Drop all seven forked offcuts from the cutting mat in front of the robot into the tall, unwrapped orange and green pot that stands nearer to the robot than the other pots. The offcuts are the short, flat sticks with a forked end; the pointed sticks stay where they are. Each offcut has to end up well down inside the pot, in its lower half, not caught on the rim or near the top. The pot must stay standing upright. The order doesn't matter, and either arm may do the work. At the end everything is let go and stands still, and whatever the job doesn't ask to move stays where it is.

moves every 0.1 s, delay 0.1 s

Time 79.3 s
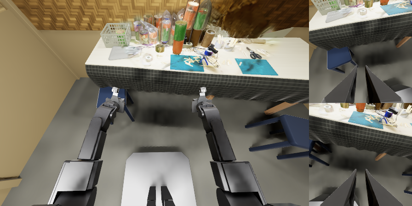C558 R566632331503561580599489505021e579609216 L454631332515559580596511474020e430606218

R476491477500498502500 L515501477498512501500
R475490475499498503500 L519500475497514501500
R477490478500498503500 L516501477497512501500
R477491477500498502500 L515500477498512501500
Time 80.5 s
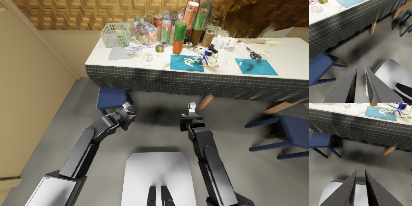C558 R543626303493565575599497512021e570606193 L475632306550566555571505430020e417600210

R485493480 L514502479498510500500
R484492484500499502500e499497490 L511502482498509501500
R484492486499499503500e502497493 L510502483498508501500
R488493490 L507501487499506500500
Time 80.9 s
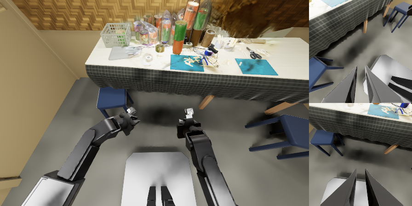C558 R537625295492567574599498513021e569604187 L481633299557568546561502421020e415598210

R494495491 L505501489499505500500
R495496491 L505501489498505501500
R494496492500499501500e506498496 L505501490499505501500
R494495493e508499498 L505500491500505500500
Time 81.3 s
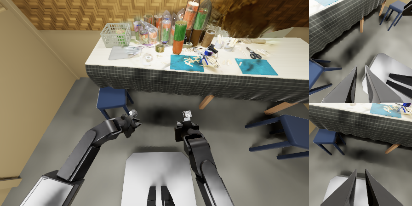C558 R535624292491567574599499513021e569603186 L483633295560569542557501418020e414598210

R495495494 L502500493499504500500
R497496494 L503500493499503500500
R497497492 L503500493500503501500
R498497495 L502500494500503501500
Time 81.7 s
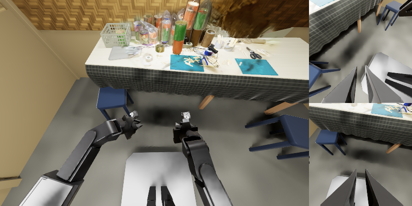C558 R533623290490567574599500514021e570603185 L485633293562568539554499416020e413598210

R499497497e506500500 L501500496
R500497499e506501502 L499501497
R499497500 L499501497
R501497500 L499501498
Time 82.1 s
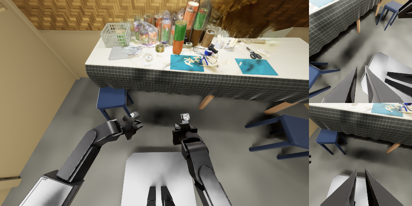C558 R532623289490567573599500514021e571603184 L485633293562568538553499415020e413598210

R500497500 L499501498
R501497500
R500499500
hold
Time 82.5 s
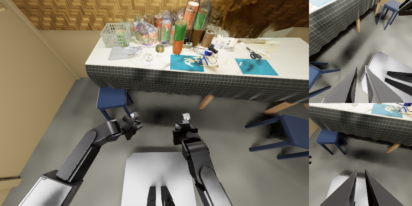C558 R532623289490567574599500514021e571603184 L485633292562569538552500415020e413597210

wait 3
B504499499
B509497498
B514495498
B518494499
B519493499
B520493499
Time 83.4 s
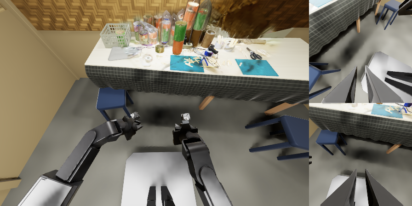C560 R531624292489567574599500516021e571604188 L483635294562569538553500415020e412599212

B520493499
B520493498
B520492498
B520492498
